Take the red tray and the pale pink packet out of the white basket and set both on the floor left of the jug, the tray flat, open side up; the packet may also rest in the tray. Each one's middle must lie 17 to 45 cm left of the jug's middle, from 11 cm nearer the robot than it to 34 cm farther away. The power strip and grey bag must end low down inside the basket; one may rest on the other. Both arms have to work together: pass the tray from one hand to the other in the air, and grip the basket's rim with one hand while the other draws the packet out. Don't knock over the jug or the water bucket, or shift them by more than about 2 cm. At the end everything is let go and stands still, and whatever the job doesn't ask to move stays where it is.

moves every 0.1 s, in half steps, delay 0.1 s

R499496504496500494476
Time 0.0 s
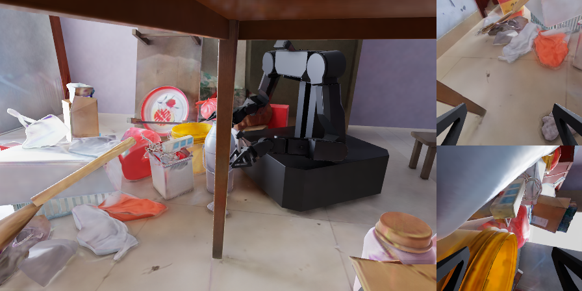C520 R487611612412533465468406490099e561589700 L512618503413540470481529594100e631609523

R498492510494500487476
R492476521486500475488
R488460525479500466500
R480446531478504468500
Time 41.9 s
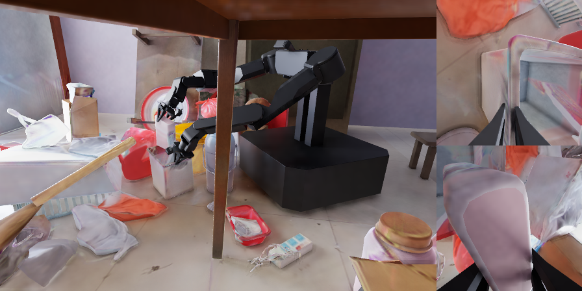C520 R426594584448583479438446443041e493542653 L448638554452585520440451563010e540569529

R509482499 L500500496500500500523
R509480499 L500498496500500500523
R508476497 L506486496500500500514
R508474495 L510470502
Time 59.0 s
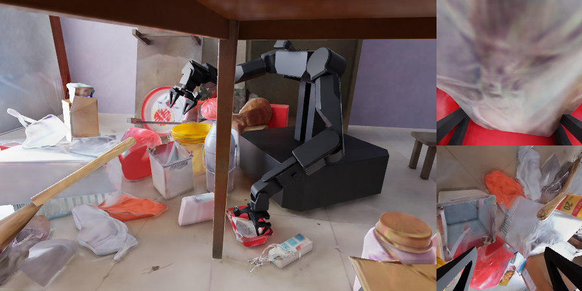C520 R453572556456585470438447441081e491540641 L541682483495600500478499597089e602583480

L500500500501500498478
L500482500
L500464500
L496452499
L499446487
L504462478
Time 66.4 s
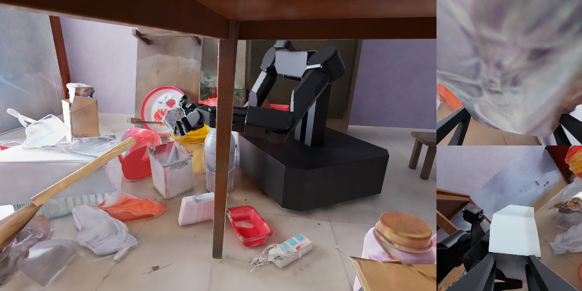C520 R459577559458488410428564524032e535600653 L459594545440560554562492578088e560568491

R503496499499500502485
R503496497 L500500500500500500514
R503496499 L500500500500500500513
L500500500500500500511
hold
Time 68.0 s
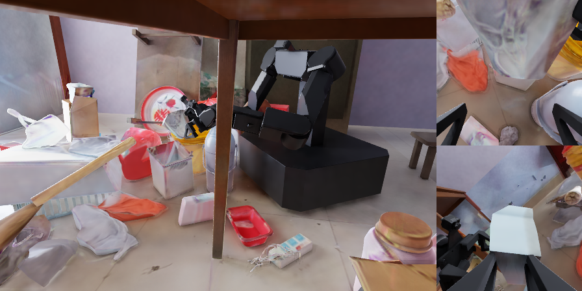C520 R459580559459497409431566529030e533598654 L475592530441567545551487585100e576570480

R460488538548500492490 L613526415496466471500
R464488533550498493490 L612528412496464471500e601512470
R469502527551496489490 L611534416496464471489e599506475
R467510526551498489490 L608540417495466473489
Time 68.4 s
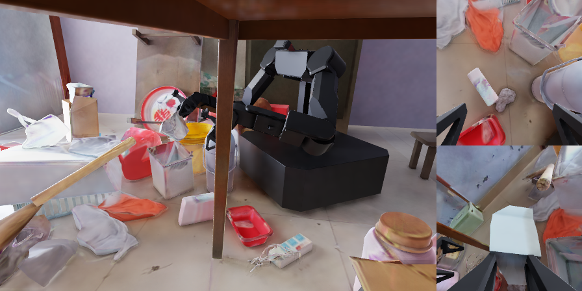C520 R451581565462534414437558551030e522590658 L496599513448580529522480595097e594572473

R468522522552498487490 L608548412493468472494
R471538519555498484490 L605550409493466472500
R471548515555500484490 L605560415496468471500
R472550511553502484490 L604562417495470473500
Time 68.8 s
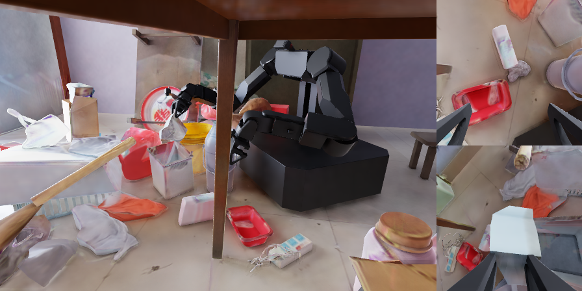C520 R446585569469567433440541569030e510578657 L516609496460590515494481598088e610570469

R478554509553502484490 L605566414495470473500e570462479
R483554500549500484490 L605568414496470471500e563460481
R489540496535500487490 L604570407494470470500
R490530503525500490490e476460478 L605582414496468471500
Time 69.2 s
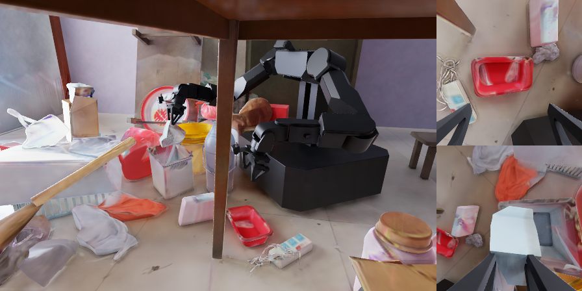C520 R442594570476589461443520580030e502567650 L533620481474596507471485595088e622565466

R495520509513502494490e484468498 L600586410495470473500
R494510511505502498490 L595586406497472473500
R494508517 L589590401496474477500
R494506515 L586596402495478479500
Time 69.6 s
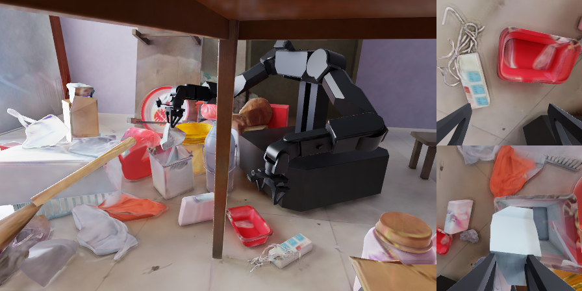C520 R442596569479592467443516581030e499562647 L550637467489599503454492588088e628564466

R496506511e491480512 L577590414496480482500
R496506509e491476514 L566584427497482484500
R492502516506502502490 L548564458502488490500
R498500506 L534546477501492492500
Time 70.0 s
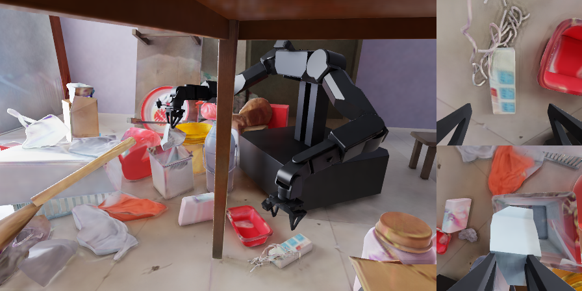C520 R442597570479593468443515581030e498560648 L561652450497600499444499583088e629565467

L519520488500496496500
L511512498
L507506503
L506506502
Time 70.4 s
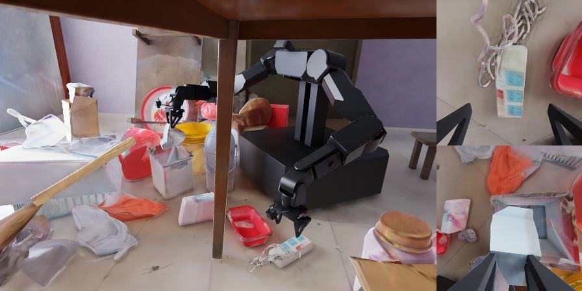C520 R442597570479593468444515581030e498560648 L564655448499600499442500581088e628567468

L506506502
L506506502
L506504502
L504504501
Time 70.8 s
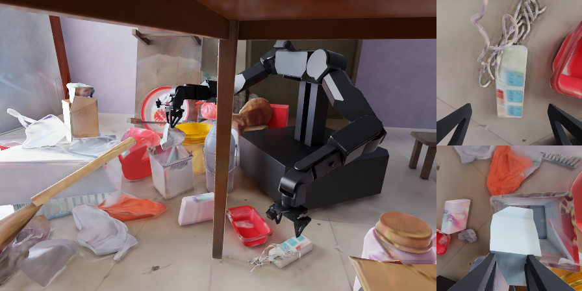C520 R441597571479593468444515582030e498559649 L564656448499600499442500581088e628567468

L504504501
L504502501
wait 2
R498514499 L502512501
R497526501 L501524503
R499564504503500499490 L500552500
R499596504504502500490 L498570499
R508626507506502496490 L500572496
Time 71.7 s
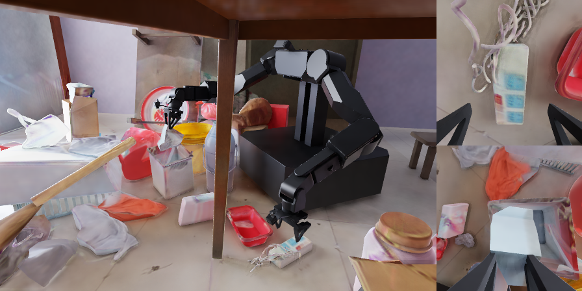C520 R439601571475591467444514582030e498560648 L565663450499600500443500582088e626570470

R515628501505500493490 L492558488
R513620500504500495490 L491550484
R509616499 L495550485
R513620500504502495490 L495542490
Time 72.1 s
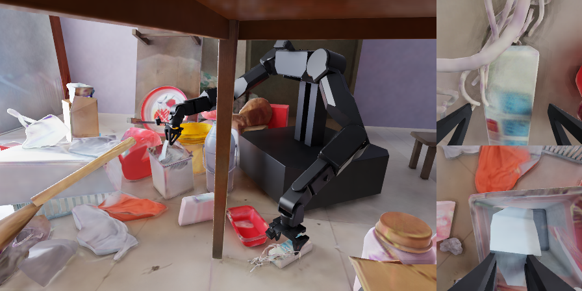C520 R438622571475591468444514582030e501566645 L565677450499600500443500582088e619577474

R514622503505502493490 L493528489
R515614506505502493490 L492508486
R514606508505502493490 L490496486
R514590508505500493490 L487492489499502502460
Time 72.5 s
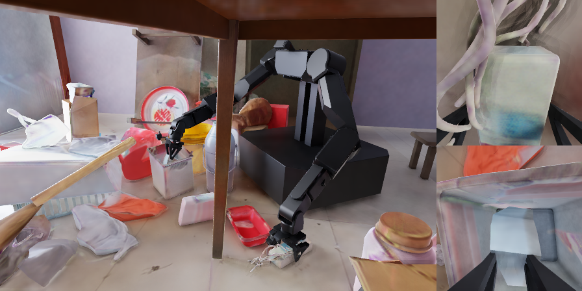C520 R438641571475591467444514582030e503570637 L566683450501600500441500581088e615580476

R514580509507502494490 L485490490499502502460
R508558507505502498490 L486490491497500501470
R503540503 L485490490497500503483
R504522500 L486492492499500504483
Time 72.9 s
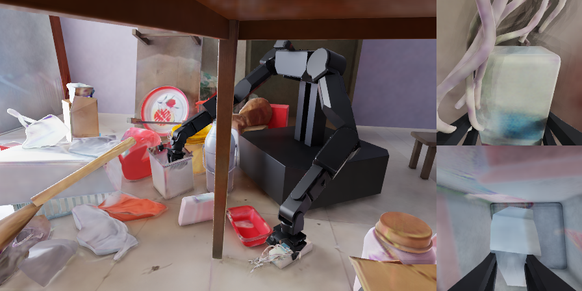C520 R439654572476592468445514582030e504570628 L566683449501600500442500582063e614580476

R506512500 L489492494499500502483
R507508498501498498523 L493480495
R507506498501500498523 L496468499
R506504496503500499517 L495436507503502503490
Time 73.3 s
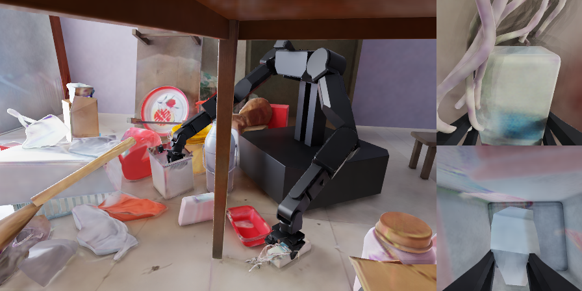C520 R439656572477592469445514583042e504569625 L564681450500600500442500581063e615579475

R508504490 L504408501505500504490
R508504490 L501394520519498512490
R507502494 L482392549533496521490e573468487
R501488503 L469394570540496526490e565482497
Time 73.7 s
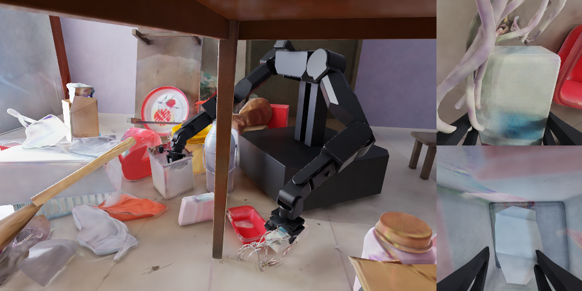C520 R440656571477592469445514582051e504569625 L562665454496599512440489579063e624573471

R500474504 L469396582548492527490
R498436499 L468394573542494524490
R503410497 L463390569538492523490
R502380488492492505500 L449394573536492518490
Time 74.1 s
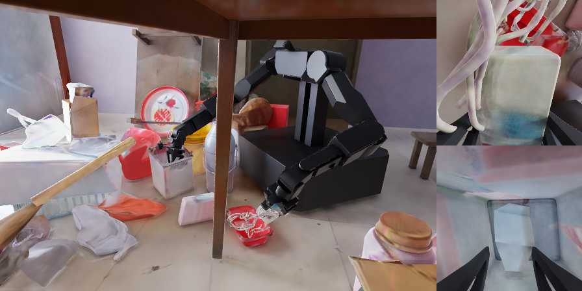C520 R440648574478594474446511584051e504570632 L554646472478587544439452564063e632572472

R505368481490490509500e504508568 L439398576533492515490
R512360490491482518537e509508574 L420404577528492511490
R521362495489478524537 L398402579522494510490e443514498
R524360515492470533523 L381402577516496508490e415508494
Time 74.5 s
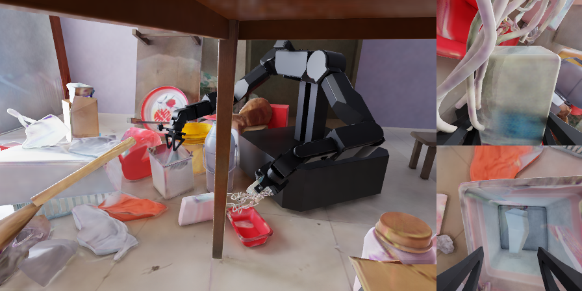C520 R441623573474592469439509579074e504570647 L542629486469574559436438545063e630573473

R527356519492466538500 L387416568509498499490
R534358517494462538500 L384426570508496495490
R536358513494462538500 L381426573508498495490
R539370504495462543500e507476560 L381426566507498494490
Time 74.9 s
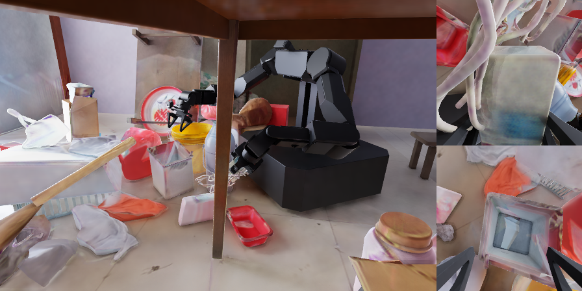C520 R446598576462583459422495562087e504566663 L520613498468571563430438535063e610575473

R542376497494462545500e508478552 L381430560507494492490e367470512
R557412479492460540500 L384438559508492490490e369464519
R560434476493460542500 L385444557506494489490
R566460472496460539500 L381452566511492493490
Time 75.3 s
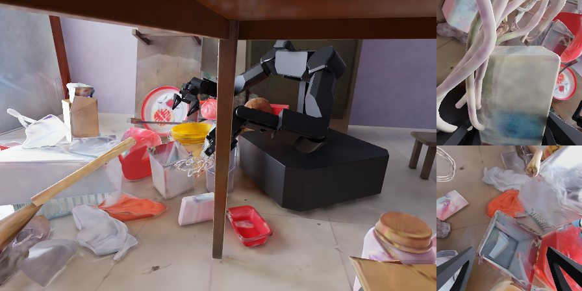C520 R454577574452567444413471539087e505562672 L496600510470571564424441529063e583570477

R574478464499460538500 L380458570512490496490
R574490462498462533500 L384474576515488495490
R571496465497466531500 L383482578516488497490
R550500480499476521500 L395486569517488500490
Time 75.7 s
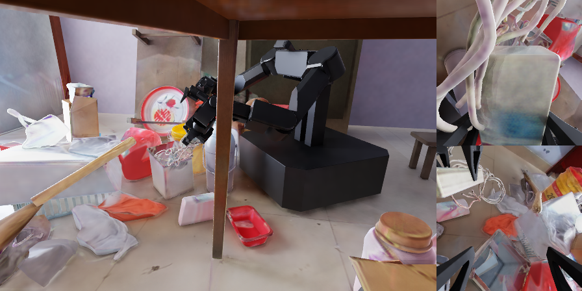C520 R466570566452551429417446517087e506561675 L473594525468567567421442520063e560565489

R536504490500484511500 L407486559517488500490
R515502499502494505500 L437490536511492498490
R509504504 L461494524509494499490
R505504504 L481496506504496500490
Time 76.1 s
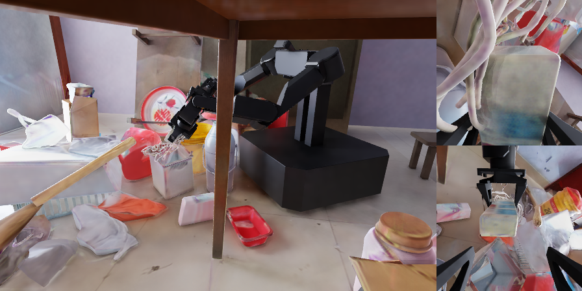C520 R471570563455547424421440510087e506561675 L457592536464562569420441511063e547561502

R505502504 L493494502
R505502504 L495488502
R505502504 L496486505
R503502503 L496488505
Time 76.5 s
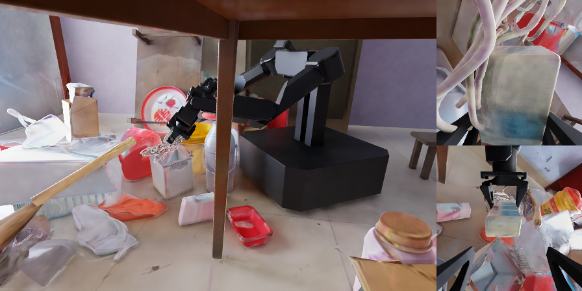C520 R472570563455547424421440510087e506561676 L456593535463562569419442509063e546561503

L495488507
L496488505
L497490503
L499494502
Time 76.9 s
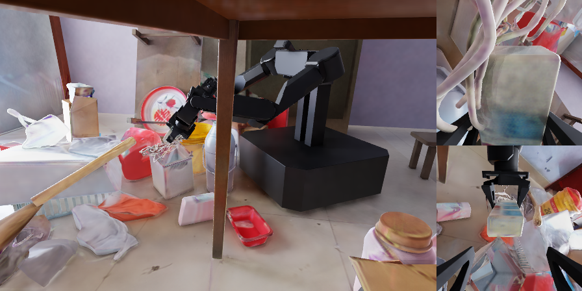C520 R472570564455547424421439509087e506561676 L455592536463561570419441509063e545560503

hold
hold
hold
hold
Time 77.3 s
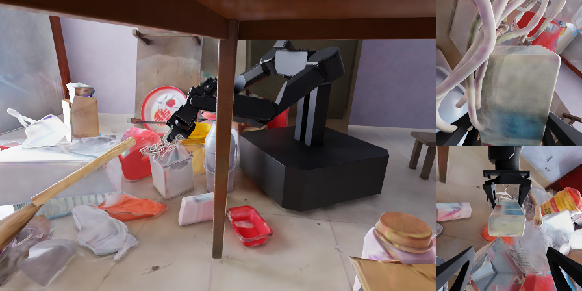C520 R472570564455548425421440509087e506561676 L455592536463561570420441509063e545560503

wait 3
R497508490
R493514480
R484528458
R474540439497500497500
R467544434
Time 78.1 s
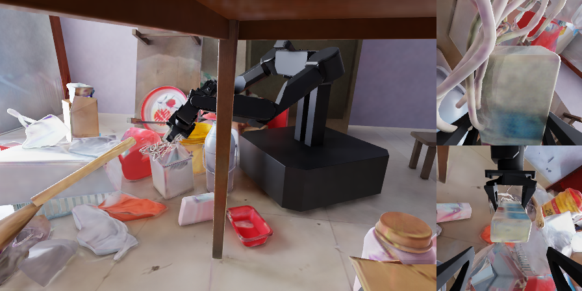C520 R471574559456547424421440508087e505562672 L455592536463561570420441509063e545560503

R460540442
R465530457
R470514467
R477500483
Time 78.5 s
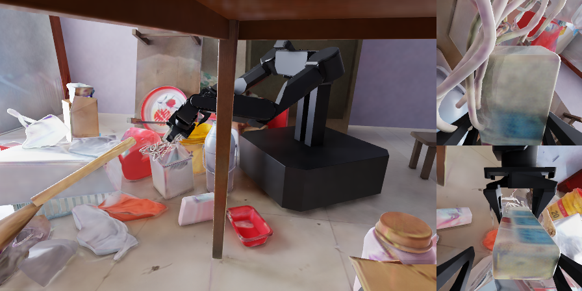C520 R467582549457548424419442508087e504566662 L455592536463561570420441509063e545560503

R485494490
R489492494
R492492493
R492492493499502502460
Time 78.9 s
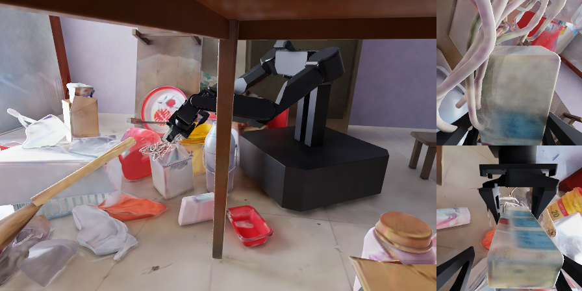C520 R466583548457548424419442509087e503565661 L455592536463561570420441509063e545560503

R492492493499502502460
R498494493499500502471
R505498493500498500482
R505498493500498500482
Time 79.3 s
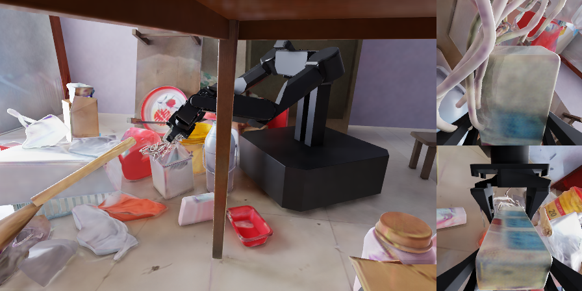C520 R464581548455548425420441510063e503565660 L455592536463561570420441509063e546560503

R504500495500498500482
R506500496 L500502500500500500525
R506500496 L500502500500500500525
L500502500500500500519
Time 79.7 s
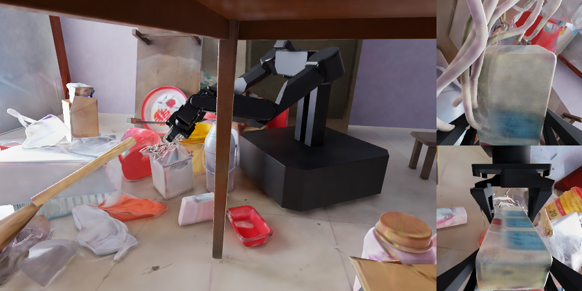C520 R465582548456549425420441509063e503565660 L455592536463561570420441509075e546560503

R495494502
R494496504
R494496504
R494496504
R494496504 L505496491
R494496504 L508490484
R497496503 L519470460
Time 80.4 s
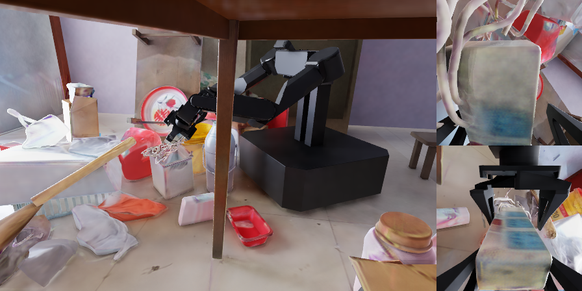C520 R465583547457549424420441508063e503565659 L455591536463561570420441509086e546560502

R497498503 L528458436
R492498510499506497490 L540466404495496502500
R485496518500512494490 L552482402
R473494537502522484490 L557508410
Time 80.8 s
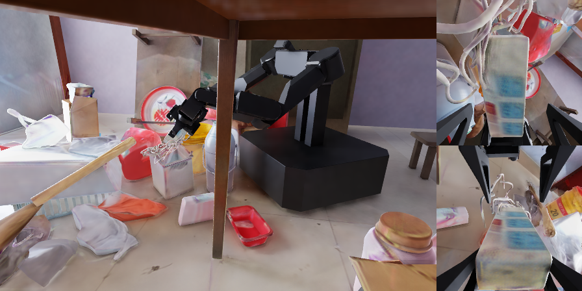C520 R464583548455550426419442510063e503565660 L461583526462559572421439509086e551559495

R463490548502530477490 L558526419
R451486561503536475490 L548538446
R449486566502540471490 L536534462498498495500
R447490568503542469490 L519520484
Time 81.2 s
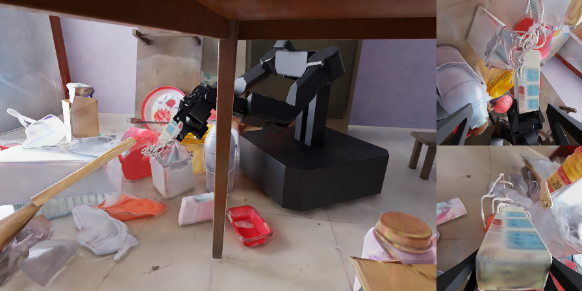C520 R457582559449561439414457529063e504566662 L469583513461559570421439509086e559559486

R442494568503542469490 L512516490
R442500564505542470490e499502491 L512518492
R439498560505542470490e495498485 L512520492e511494487
R443504543501542468490 L512520492e510492485
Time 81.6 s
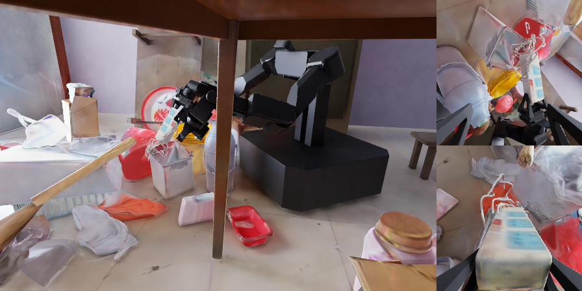C520 R447584574449575458419476554063e504566663 L470583513461558571422438508086e560559485

R449514532503540469490 L510520480494498493500
R451520527502538471490 L504506489
R453524527504536474490 L503506499
R466516517503524480490e480468480 L503506499
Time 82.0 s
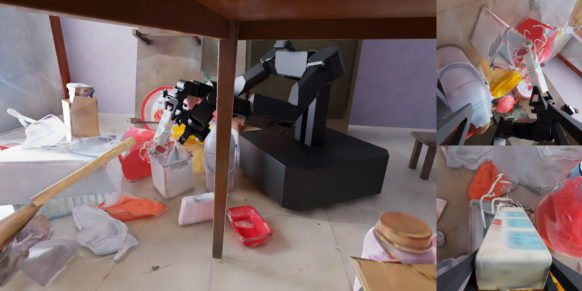C520 R437588582457587474435490575063e502565658 L471585512462560570421440509086e561559483

R478506509500516487490e480466490
R485494505504506500490 L500502496
R492496505
R494496504
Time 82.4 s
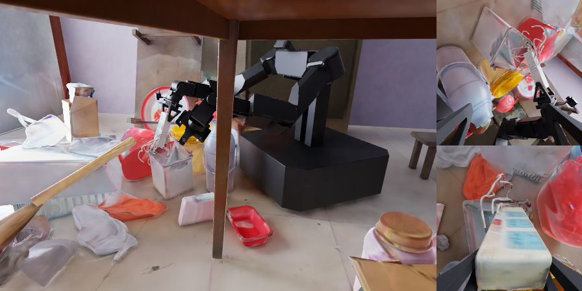C520 R434590584462590478443495582063e500561655 L471586512463560571420440509086e561558483

R495494502
R495494502
R497492501
R497492501
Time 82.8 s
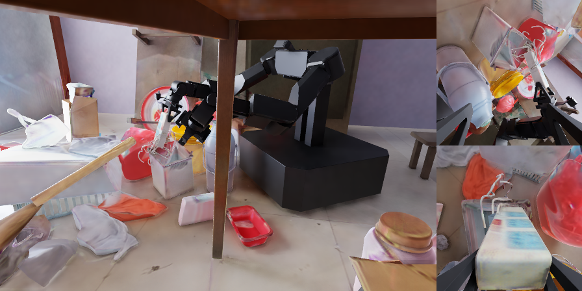C520 R434591584462590479443495582063e500561655 L471586512463560571420441509086e561558483

R497494501
hold
hold
hold
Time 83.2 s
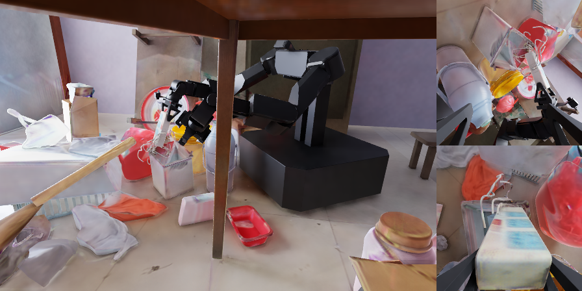C520 R433590584461590479443494582063e499560655 L471586511463560571420441509086e561558483

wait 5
R504506501504500495490
R509510505508502490490
R516520508519506479490
R524528509528508472490e478458473
R528538504532508467490e466422466
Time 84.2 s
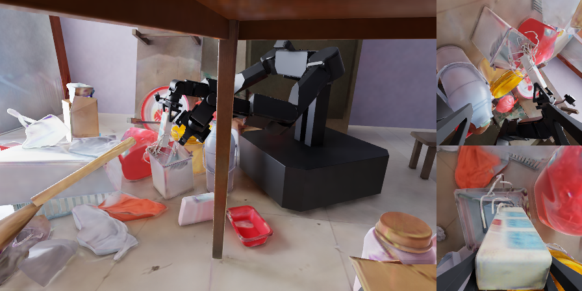C520 R436592587471595489445493583063e498557654 L471586511463560571420440509086e561558483

R530546511538506467490
R516572521534506477490
R507596522527506485490
R515620506511504487490e505526453
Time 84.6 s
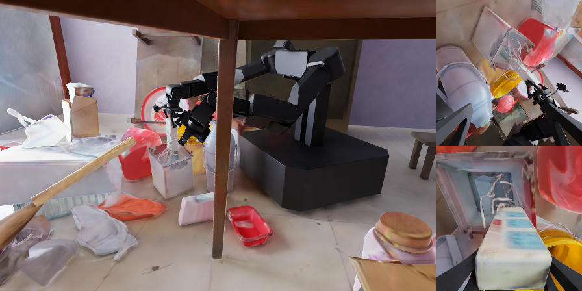C520 R440601589490599510446487583063e493544646 L471586511463560571420440509086e561558483

R517630500505502491490e508532456
R512624509508500497490
R506618507505504498490
R511608504504502495490
